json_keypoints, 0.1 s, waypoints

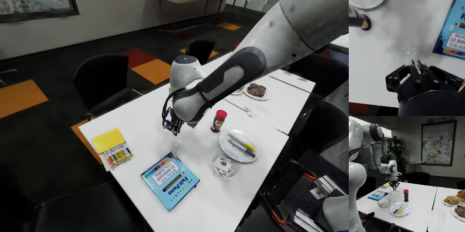R 581 225 55, -1 0 -100, -31 95 0, 17. Camera 248 528 607, 54 -46 -71, -58 -81 8
{"arm": {"points": [582.6, 224.6, 175.3, 587.2, 207.0, 55.3, 575.7, 242.4, 55.4]}}

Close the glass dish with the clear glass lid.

{"arm": {"points": [581.6, 224.4, 174.6, 584.2, 214.8, 54.6, 578.0, 234.1, 54.7]}}
